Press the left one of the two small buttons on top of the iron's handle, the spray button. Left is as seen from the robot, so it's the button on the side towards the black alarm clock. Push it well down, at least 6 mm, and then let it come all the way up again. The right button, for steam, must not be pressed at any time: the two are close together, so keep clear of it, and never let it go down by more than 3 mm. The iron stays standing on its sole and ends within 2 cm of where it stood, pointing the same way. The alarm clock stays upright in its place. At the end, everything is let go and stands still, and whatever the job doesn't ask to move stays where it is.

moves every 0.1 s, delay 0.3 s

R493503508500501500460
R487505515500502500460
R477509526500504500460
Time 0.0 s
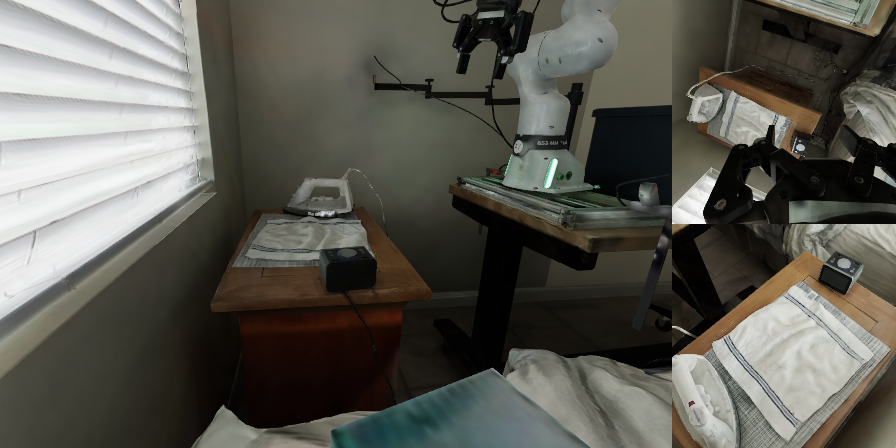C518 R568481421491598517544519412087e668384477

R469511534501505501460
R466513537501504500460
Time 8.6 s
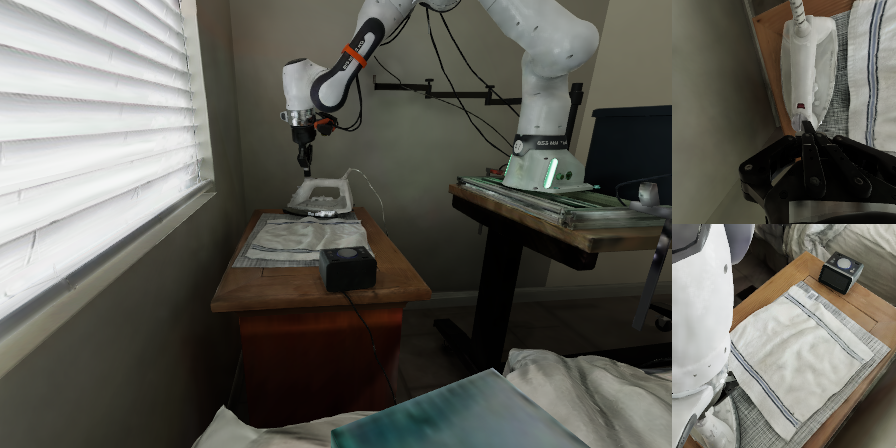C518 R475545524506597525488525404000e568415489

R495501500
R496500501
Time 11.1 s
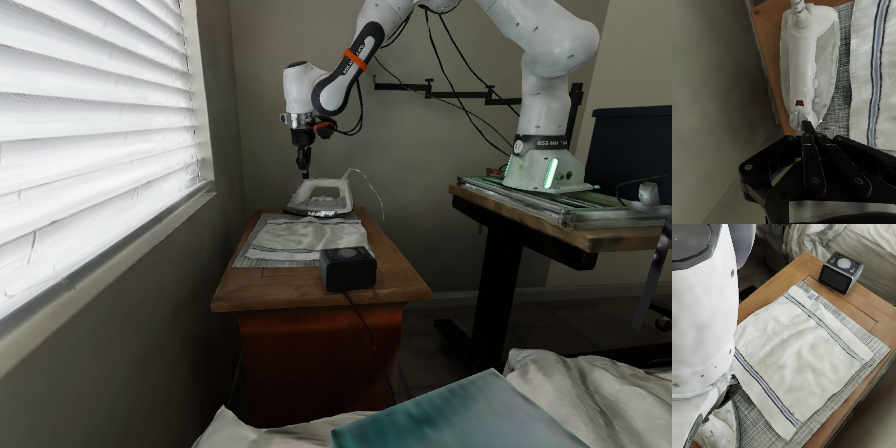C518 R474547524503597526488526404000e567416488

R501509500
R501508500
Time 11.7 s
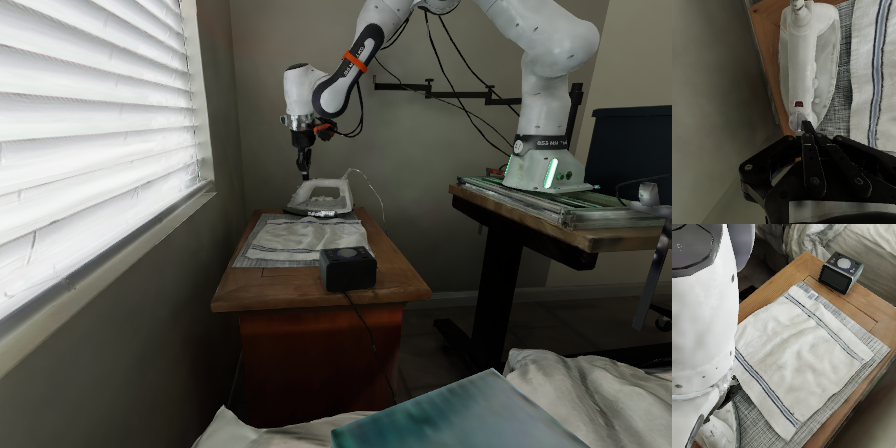C518 R474548524503597525488526404000e566417489

R500503500
R500503500
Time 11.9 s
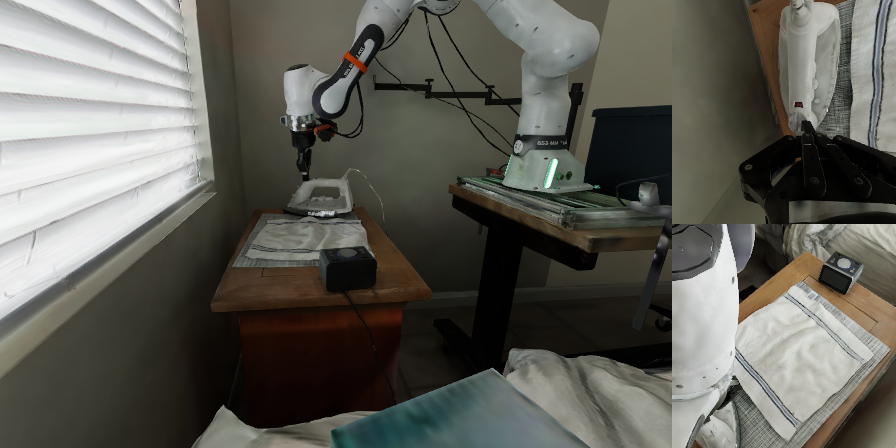C518 R474549524503597525488526404000e566417489

R500499500
R500495499
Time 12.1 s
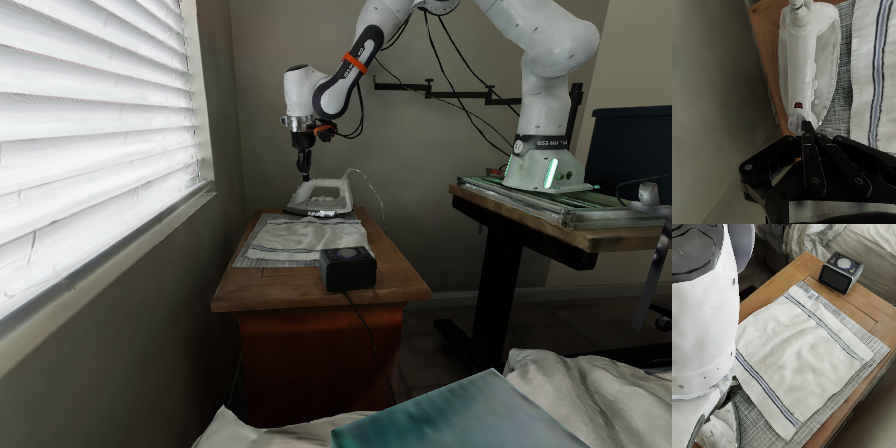C518 R474549524503597525488526404000e566417489

R500487498
R500480498
R500468496
R501457495
R505447493500500499540
R510443491500500499540
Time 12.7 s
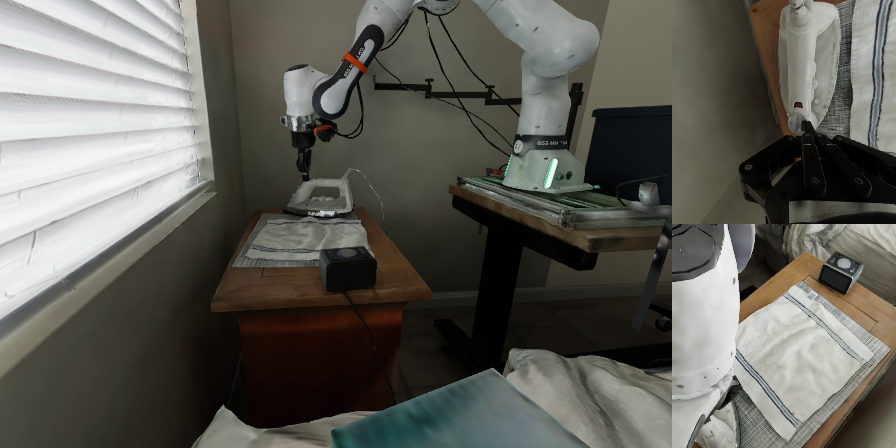C518 R473548524503597526488526404000e566417488

R517443489499500499540
R524445488499500498540
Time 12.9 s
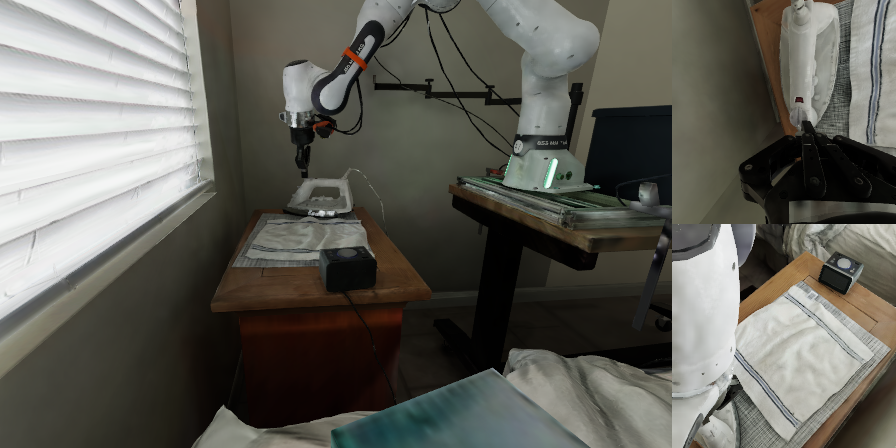C518 R472544524502596526488526404001e567415488

R527452488498500498540
R529458488498499498540
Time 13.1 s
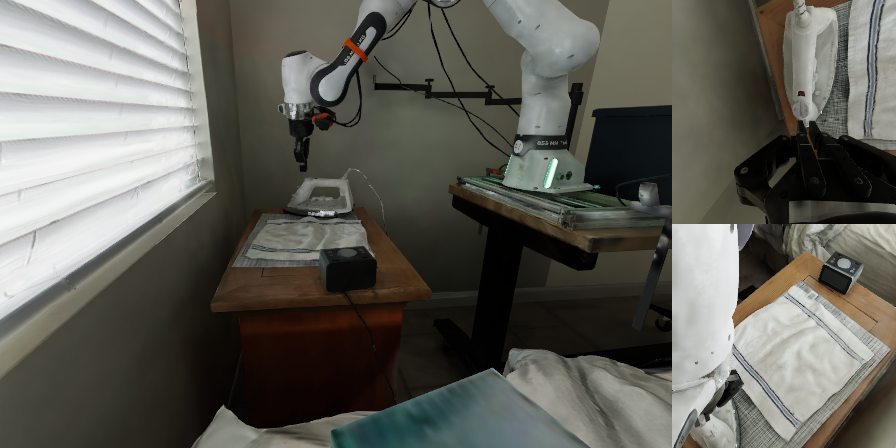C518 R472538524502596527488527405016e569412487

R526468489498499498540
R523474489498499498537
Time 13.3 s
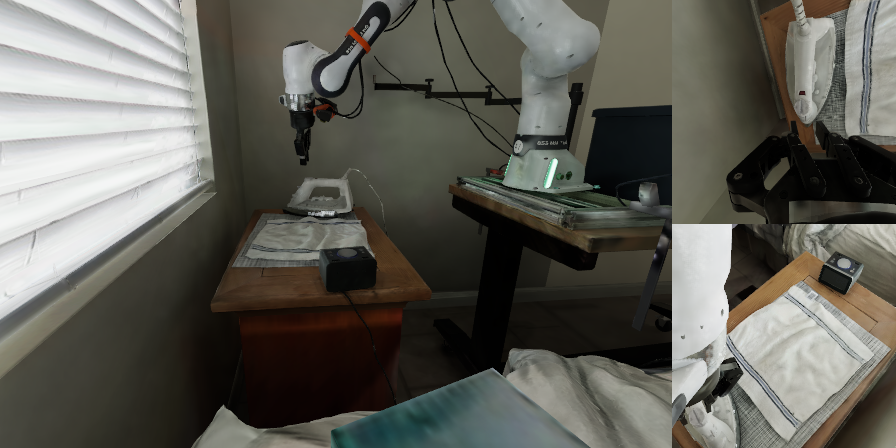C518 R473532523502596528487527405035e572408486

R518480491498499498528
R513484492498499498518
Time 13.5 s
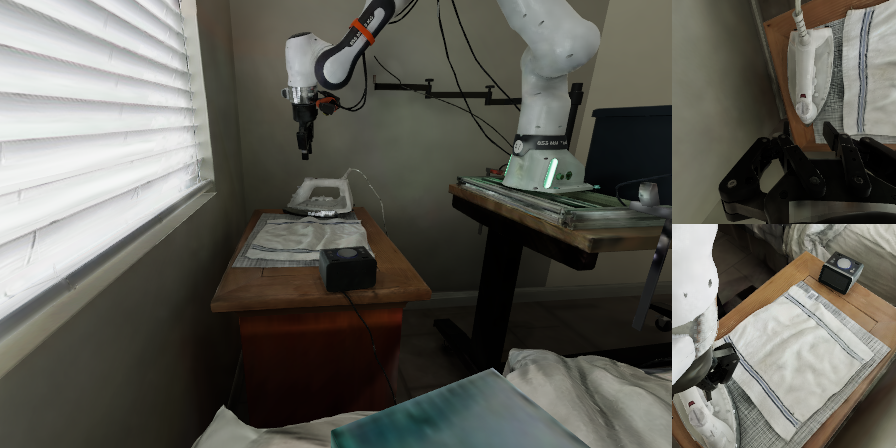C518 R476528522502596528487528405054e575405486

R510485493498499498508
R509486493
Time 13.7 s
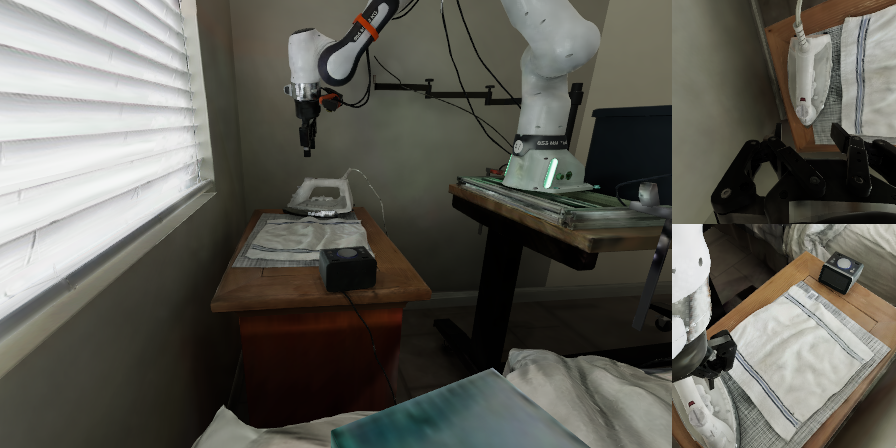C518 R478526522502596527487528405073e577402485

R508486493
R508485494
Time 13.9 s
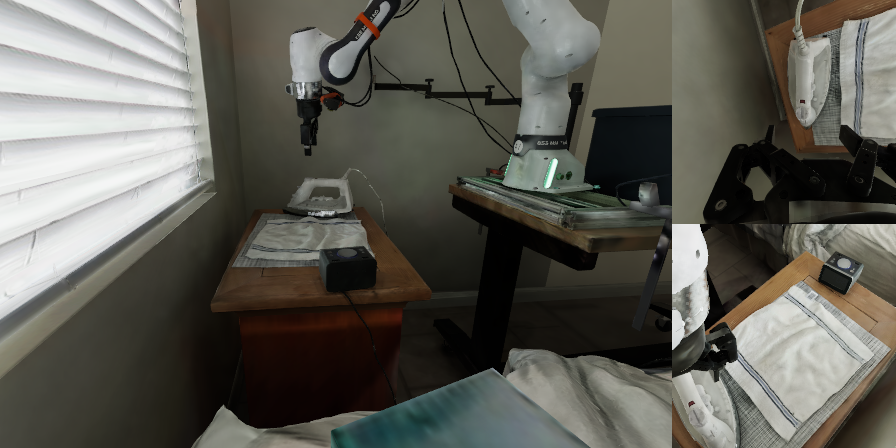C518 R479526521502596527487527405087e578402485

R507486494
R505490496
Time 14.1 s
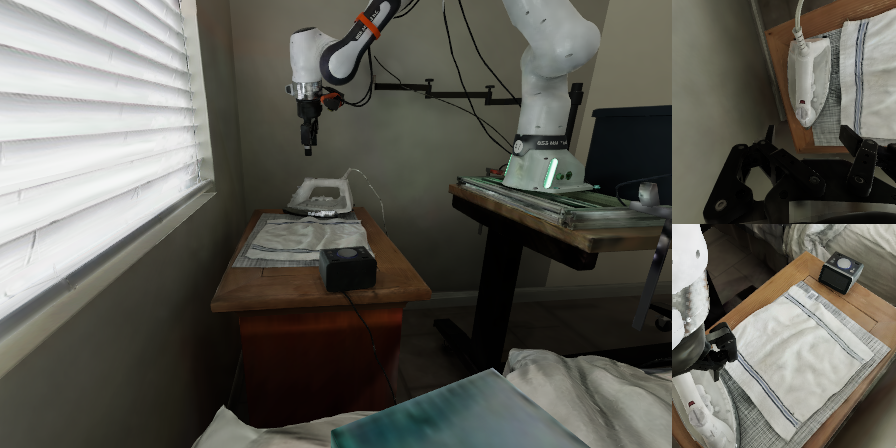C518 R479526521502596527487527405087e578402485

R504495498
hold
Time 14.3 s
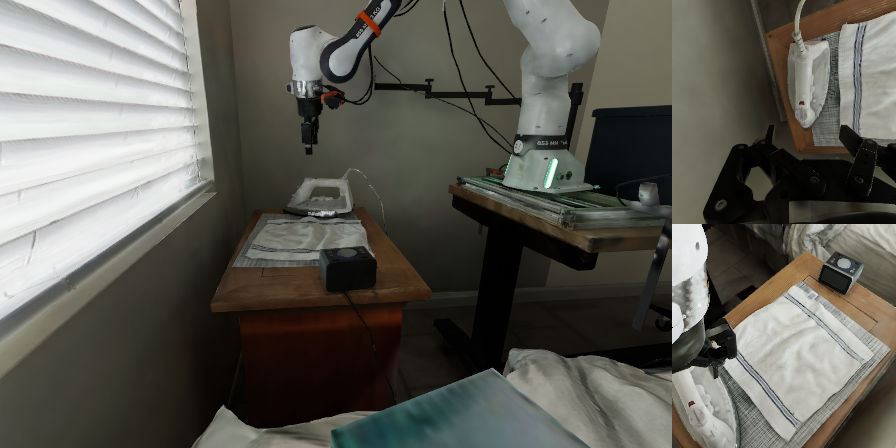C518 R480524521503596527488527405087e579401485

R500503501
R499504501
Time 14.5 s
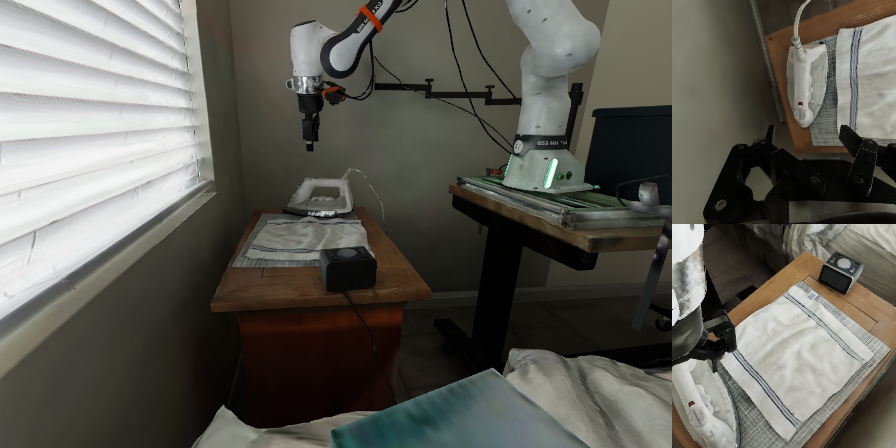C518 R481522520503596527488527404087e580399484

R497503501
R497502501
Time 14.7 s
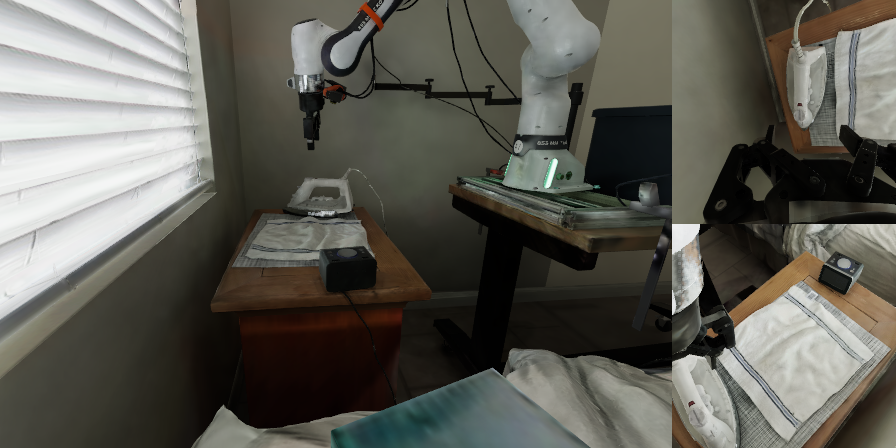C518 R481521519504596526489526404087e580399484

R496502501
R496502501
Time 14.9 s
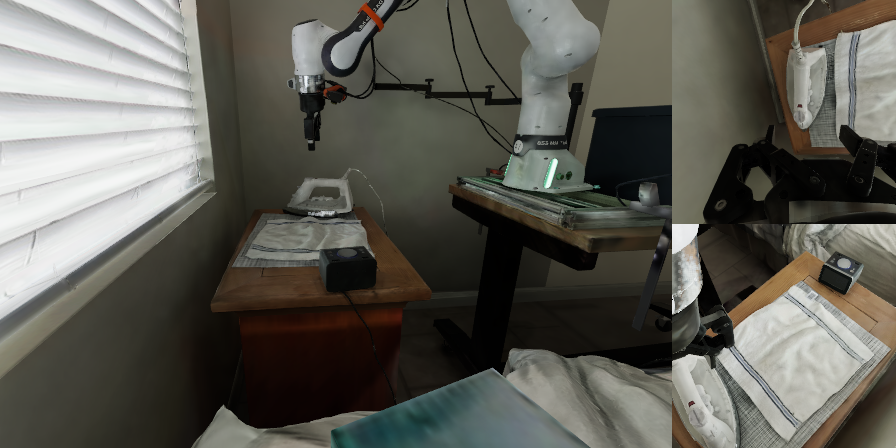C518 R482522520504597526489526404087e581399484

R496502501
R496502501
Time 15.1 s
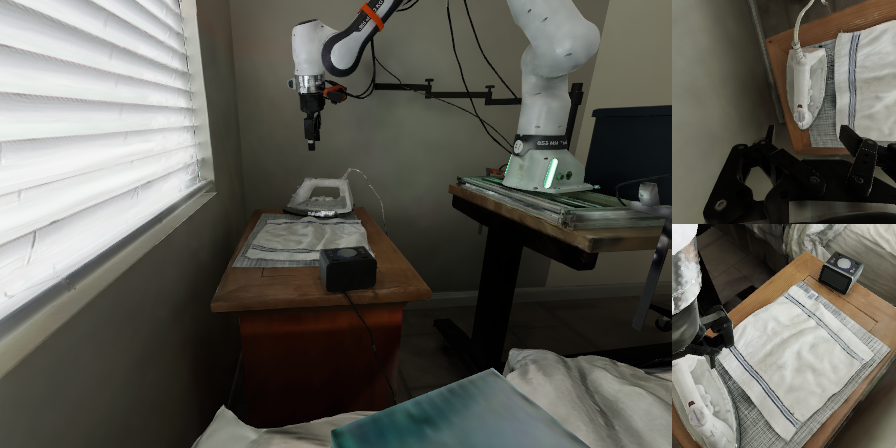C518 R482522520504597526489526404087e580399485

R496502501
R496501501
R496501501
R496501501
R497500501
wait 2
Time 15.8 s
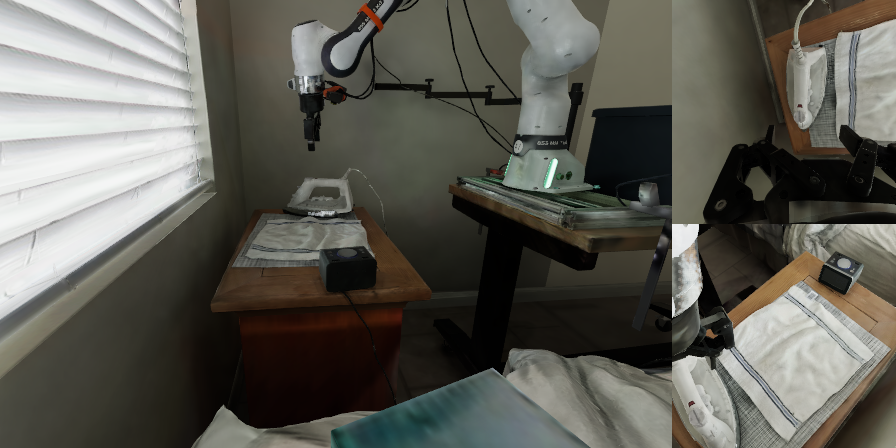C518 R481522520504597526489526404087e580399485

hold
hold
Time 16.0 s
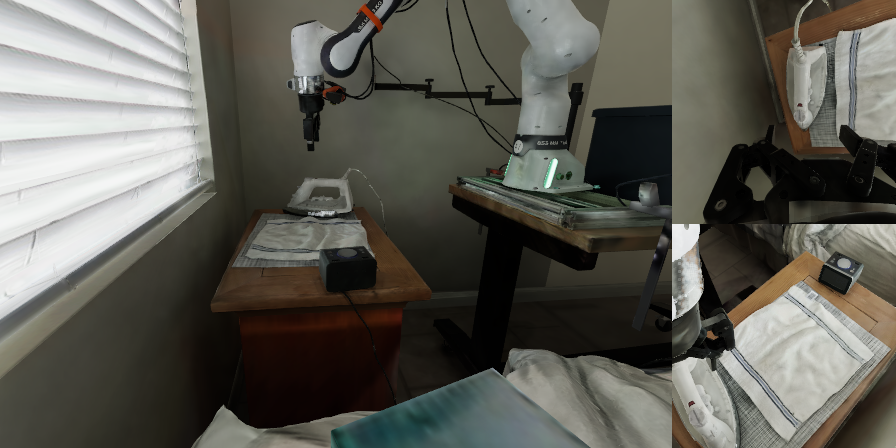C518 R481522520504597526489526404087e580399485

hold
hold
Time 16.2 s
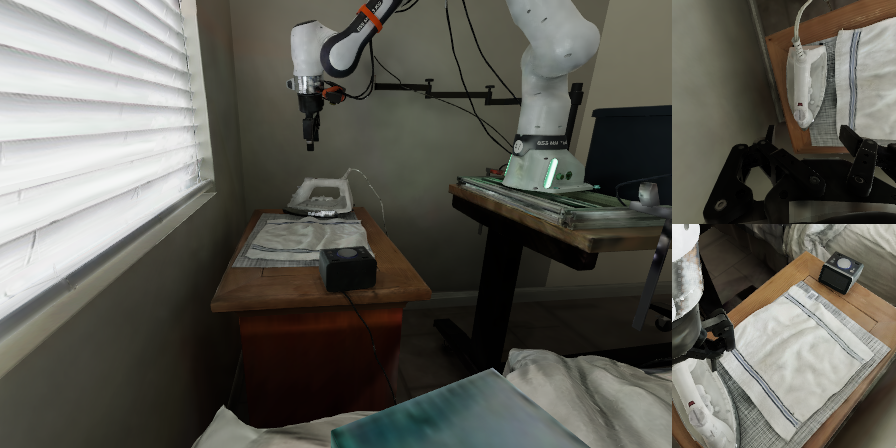C518 R481522520504597526489526404087e580399485

hold
hold
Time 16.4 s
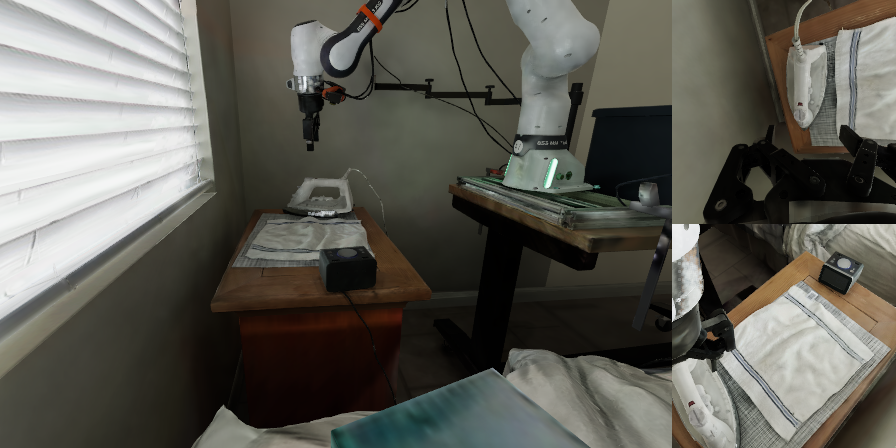C518 R481522520503597526489526404087e580399485

hold
hold
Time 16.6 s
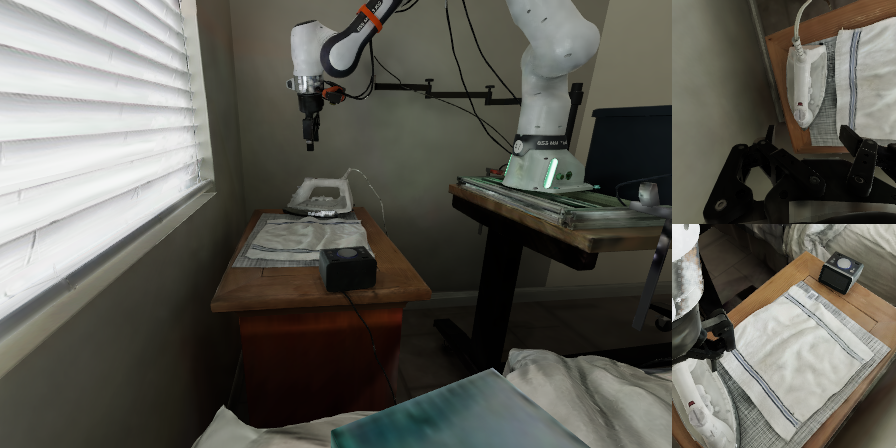C518 R481522520503597526489526404087e580399485

hold
hold
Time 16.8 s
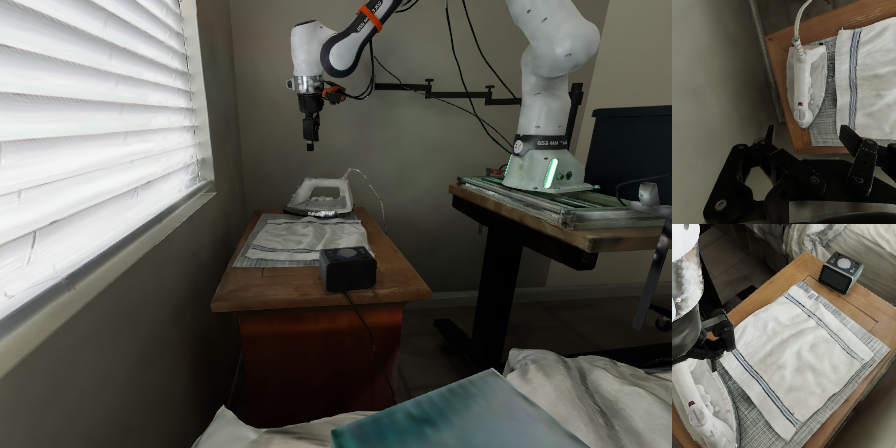C518 R481522520503597526489526404087e580399485

hold
hold
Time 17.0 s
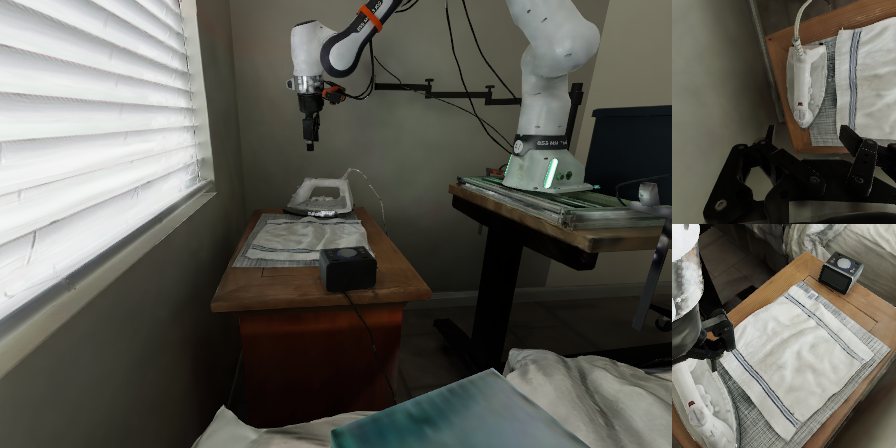C518 R481522520503597526489526404087e580399485

hold
hold
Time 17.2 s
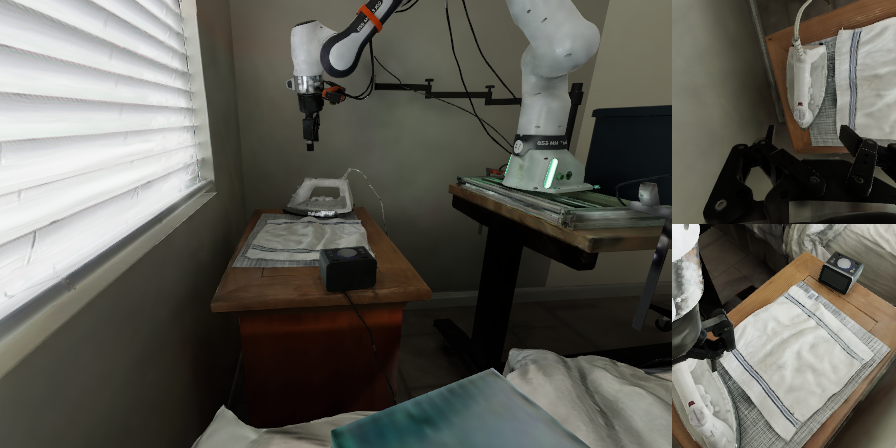C518 R481522520503597526489526404087e580399485

done
